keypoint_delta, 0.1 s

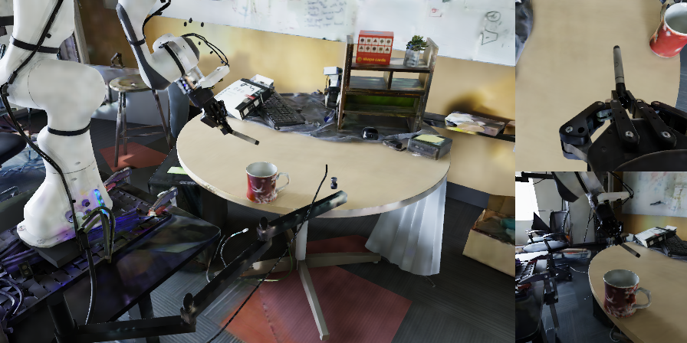R -105 531 1229, 56 82 -13, -36 9 -93, 18. Camera 656, 0 49 87, 100 0 0

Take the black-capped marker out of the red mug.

R486555531524478488543472520
